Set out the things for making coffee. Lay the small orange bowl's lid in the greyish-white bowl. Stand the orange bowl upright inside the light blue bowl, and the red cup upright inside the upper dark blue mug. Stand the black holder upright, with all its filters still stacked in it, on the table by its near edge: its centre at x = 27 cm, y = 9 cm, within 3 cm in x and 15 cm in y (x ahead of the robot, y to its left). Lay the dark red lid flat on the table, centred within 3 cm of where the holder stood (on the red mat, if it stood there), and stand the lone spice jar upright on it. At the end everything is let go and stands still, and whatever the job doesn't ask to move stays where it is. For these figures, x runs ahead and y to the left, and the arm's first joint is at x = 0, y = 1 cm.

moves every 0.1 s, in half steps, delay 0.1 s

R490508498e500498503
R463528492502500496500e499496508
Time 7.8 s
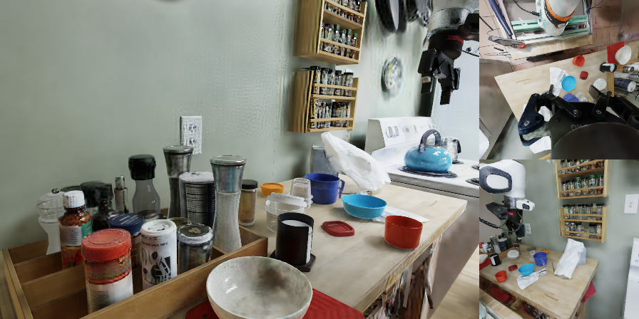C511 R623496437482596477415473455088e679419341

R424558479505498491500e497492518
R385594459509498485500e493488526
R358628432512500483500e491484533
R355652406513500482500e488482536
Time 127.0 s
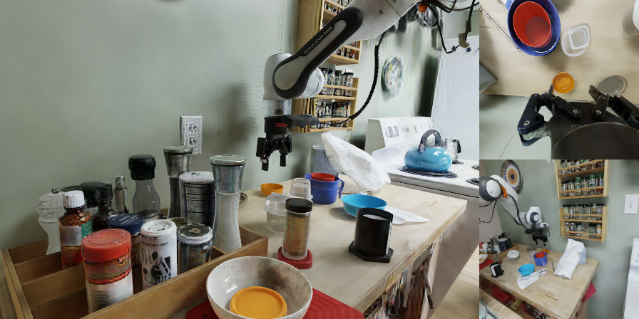C511 R528553477501600500429501430088e611432411

R498518517
R500518516
R500520516
R500520516498502501500
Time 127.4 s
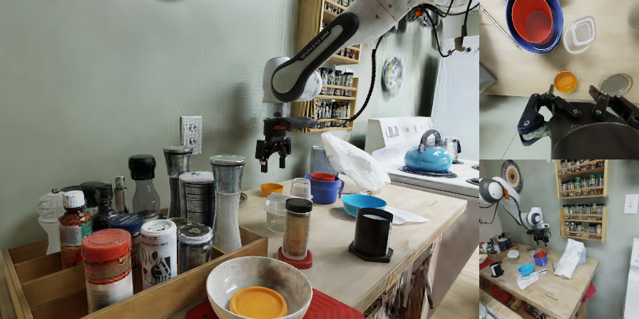C511 R528555479501600500428501430088e610434412

R501520517
R500516516
R499512511
R499506508
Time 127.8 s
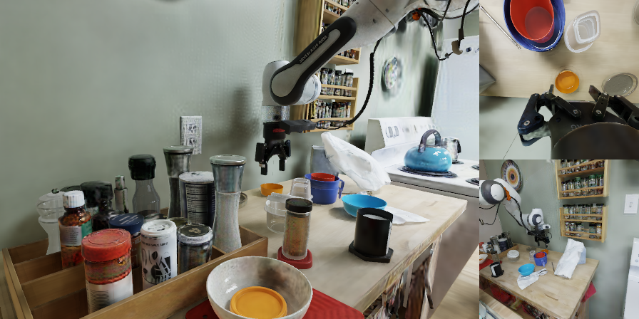C511 R528557481502600500428501431088e609435414

R501504507
R501502507
R501502507
R499504506
R498504504
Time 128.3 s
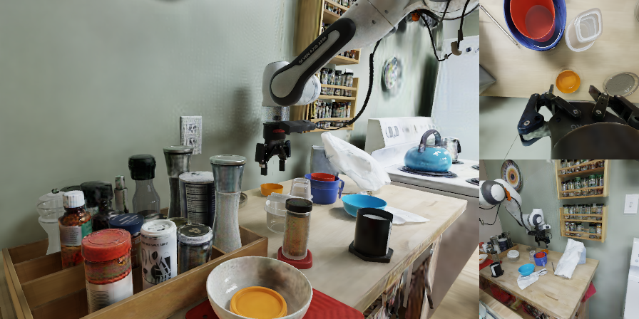C511 R528557481502600500428501431088e609436414

R497504500
R494502499
R494500499
hold
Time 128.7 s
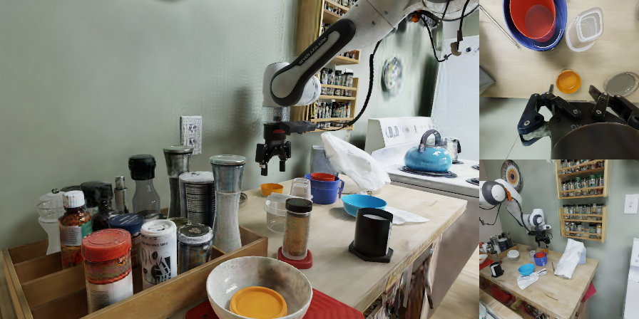C511 R528558481501600499427500431088e609436415

hold
hold
hold
hold
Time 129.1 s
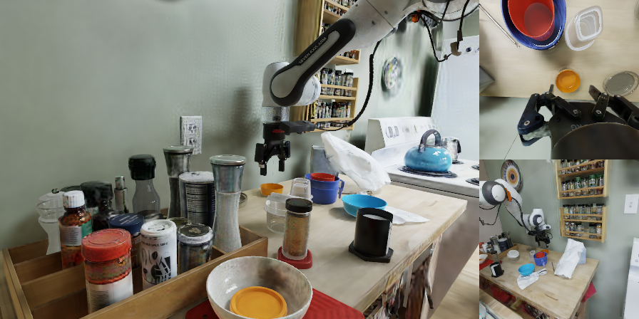C511 R528558482501600500427500431088e609436415

hold
R501516502
R502530503
R502544506
R502550506
R502538506
R501532504
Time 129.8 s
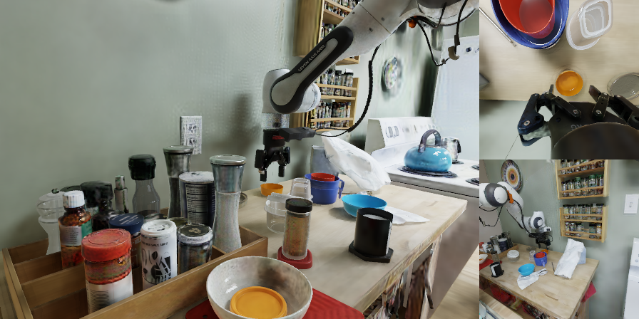C511 R528564482500600499427500431088e608438416

R499524506
R499518506
R499518506
R501518504
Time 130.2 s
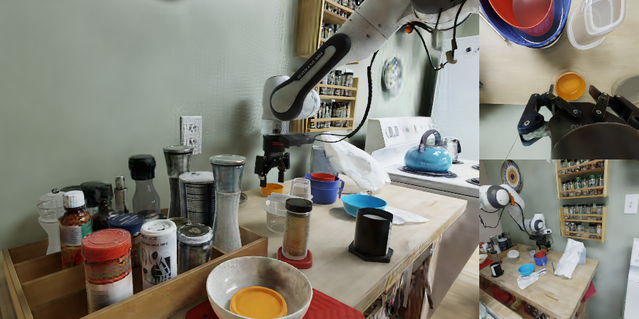C511 R528568482500600499428500431088e607440418

R501516504
R501516504
R501514504
R502510506
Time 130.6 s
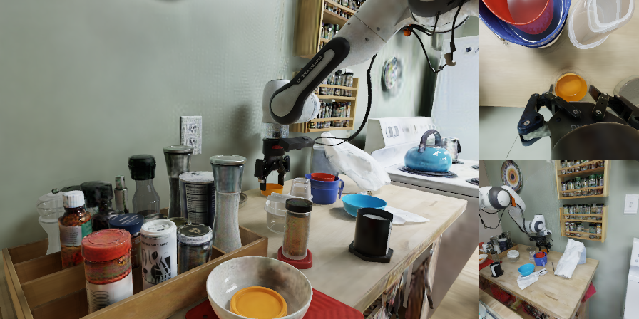C511 R528570482500600499428499431088e606442418

R502504506
R502500506
R502498506
R502498506
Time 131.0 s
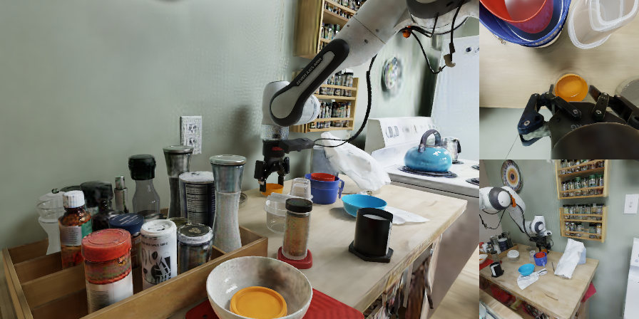C511 R528571482500600499428499431088e606442419

R501500504
hold
hold
hold
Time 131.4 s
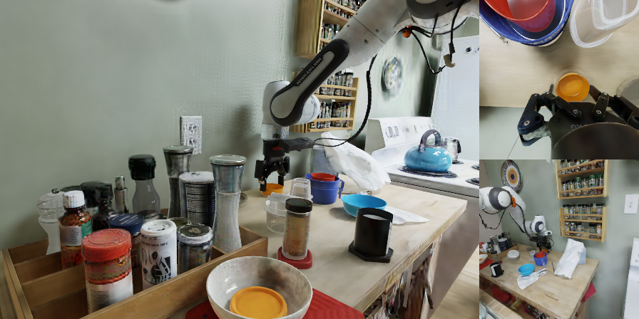C511 R528571483500600499428500431088e606442419

hold
hold
hold
hold
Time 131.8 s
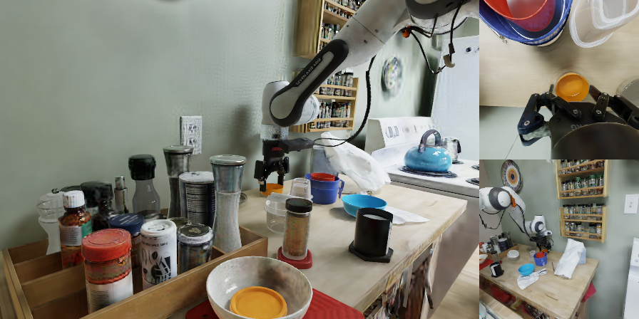C511 R528571482500600500428500431088e605442419

hold
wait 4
R502500499498502501460
R502500499498502501460
R502500499498502501460
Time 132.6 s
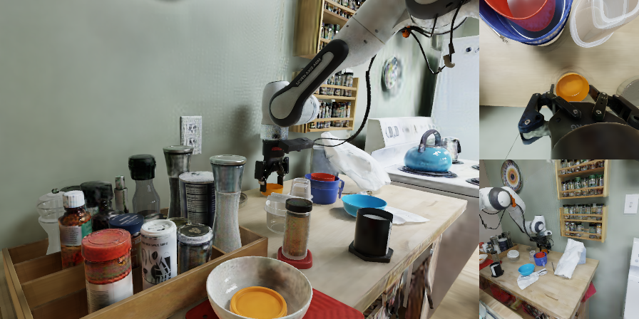C511 R528571483501600500428500431080e605442418

R502500499498502501460
R500500497498502501460
R502500499498502501460
hold
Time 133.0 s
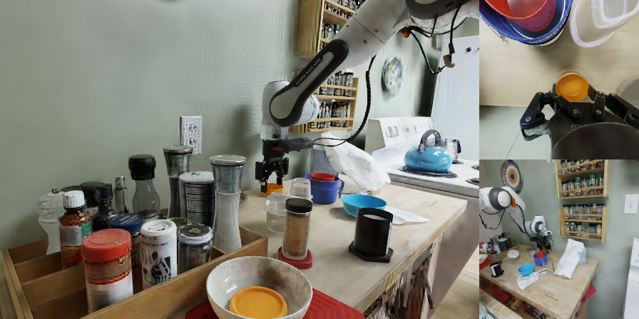C511 R528571483500600500428500431076e605442419

hold
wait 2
R500476497
R502450496
R503422495
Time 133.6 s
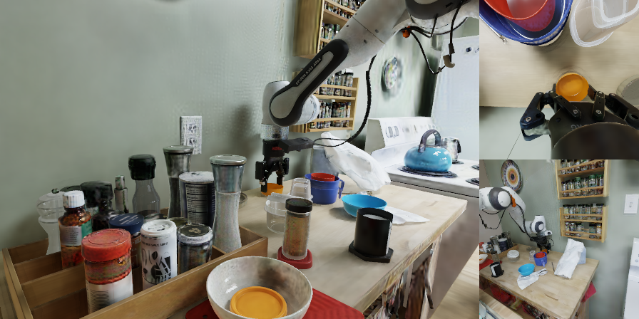C511 R528571483500600500427500431076e606442418

R505400491
R512388486
R518386478
R530392471
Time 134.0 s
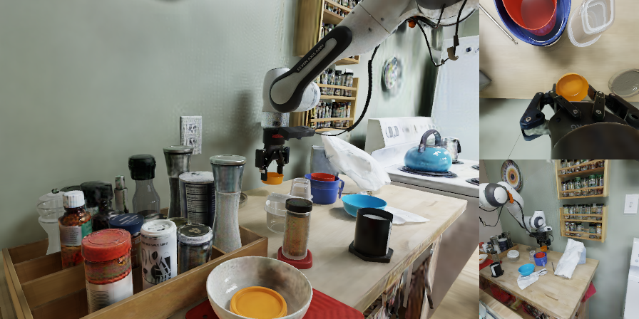C511 R528560484500600500427500432076e608437416

R543402461
R558414451
R569424442
R578438435
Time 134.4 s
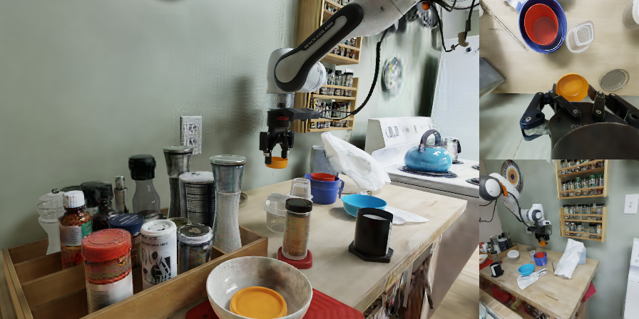C511 R531547481500600500426500433076e614430411

R586448428
R592460426
R592470426
R592480429
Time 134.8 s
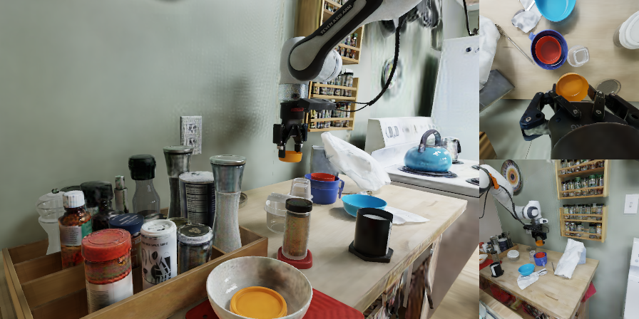C511 R541541474501600498426500433076e621422403

R590488430504496502490
R589494432505496503490
R586496431504496505490
R586496434504496505490
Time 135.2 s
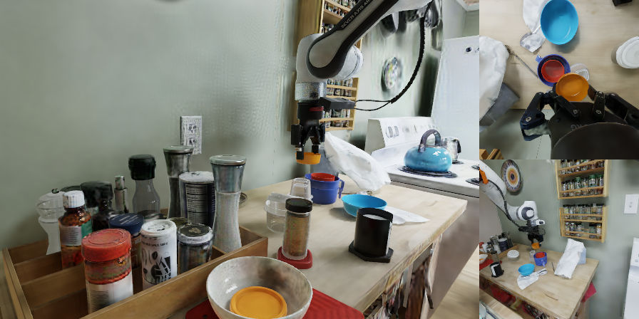C511 R553541465502600497426500433076e628416396

R585496437504496505490
R584496438507496505490
R584498438507496505490
R583502441507496505490
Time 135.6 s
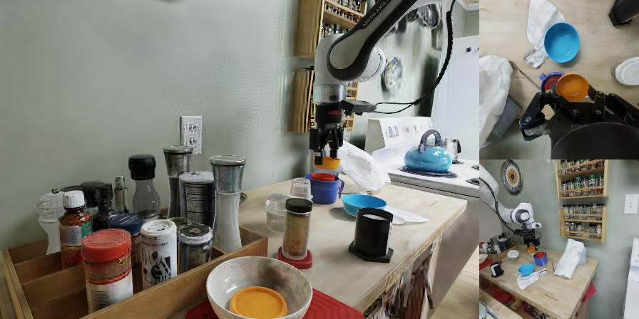C511 R565543456503600497426500432076e635412388

R583504441505496506490
R582510445505496506490
R575514450507496505490
R557508465507498505490
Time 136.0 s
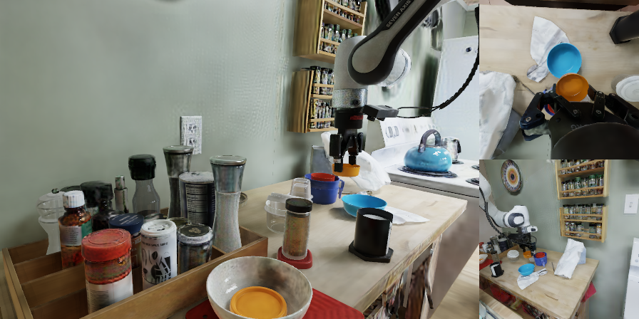C511 R576546448503600497426500432076e641410381

R544512472507498505490
R535516480507496505490
R530518483505496506490
R527516486505496506490
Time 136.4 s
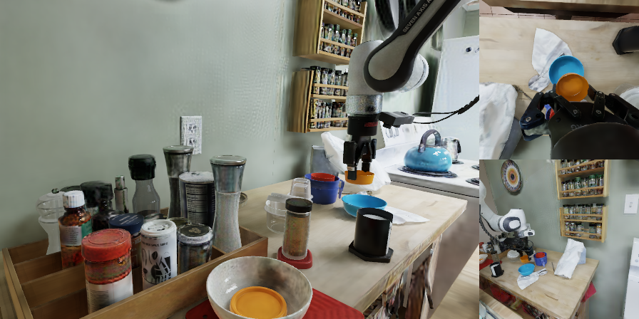C511 R583549443503600497426500432076e644409378

R519508492505496506490
R513506497507496505490
R508504501507496505490
R505506503505496503490
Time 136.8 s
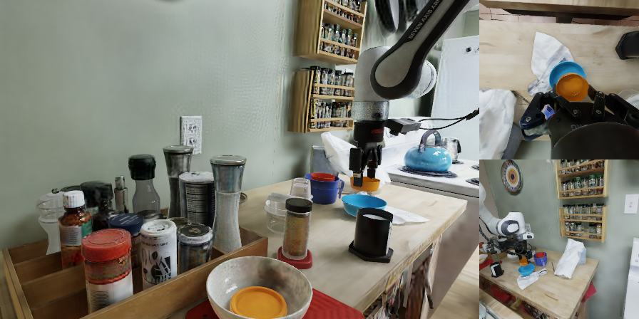C511 R586553440502600497426500432076e644409378

R505508503505496503490
R504510505505496503490
R504514505504496505490
R502512506504496505490
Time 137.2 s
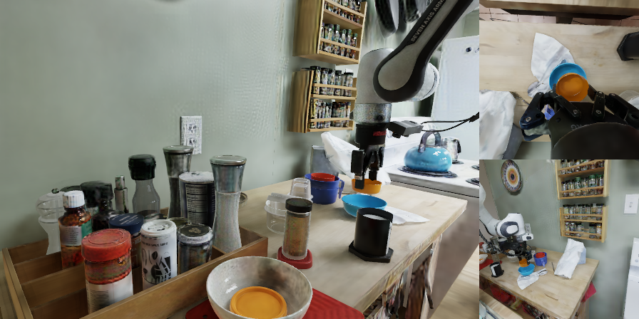C511 R587554440502600498426500432076e644409378

R501508507
R499504508
R499500508
R498500507
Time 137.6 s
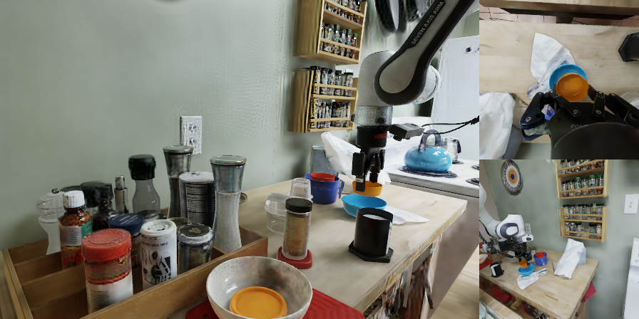C511 R587556440501600498427500432076e643409378

R499500506
hold
hold
hold
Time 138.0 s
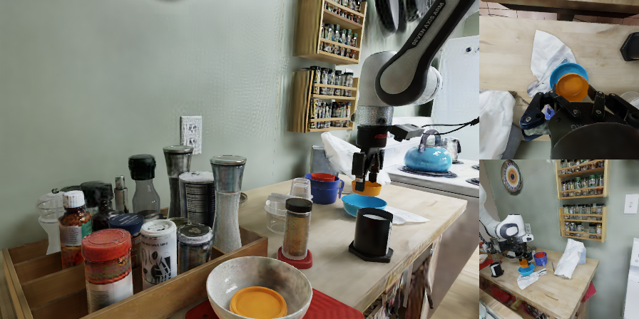C511 R587556440500600499428499431076e643409379

hold
hold
R498514501
R497528502
R497542502
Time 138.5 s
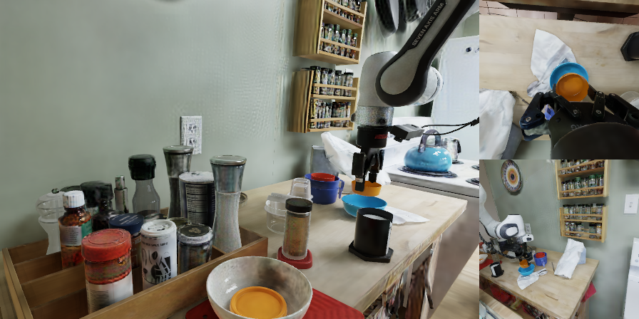C511 R587556441499600500428499431076e643409379

R498550501
R498550501
R498544501
R498536504
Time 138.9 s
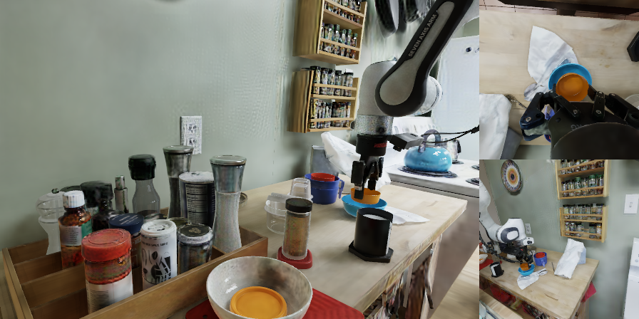C511 R587562440499600500427499431076e639410384

R498530504
R497524505
R497518505
R497518505
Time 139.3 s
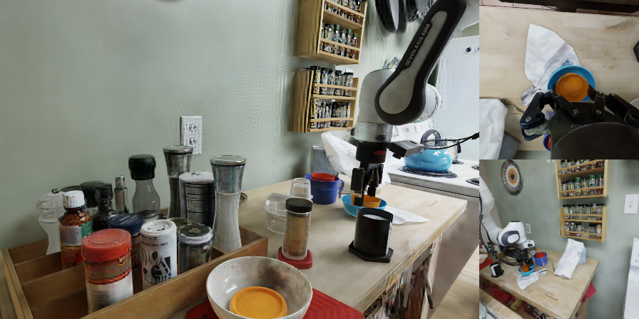C511 R587566440499600499427499431076e637412387

R497518505
R495516507
R495512507
R495508507
